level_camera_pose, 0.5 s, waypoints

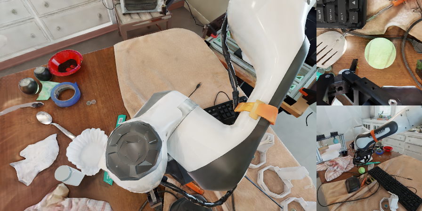R -25 543 49, 1 100 0, 37 0 -93, 87. Camera 638, 1 88 47, 100 -1 0
R494636262501600500537500407087

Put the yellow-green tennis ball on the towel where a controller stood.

R493652263500600500537500407086
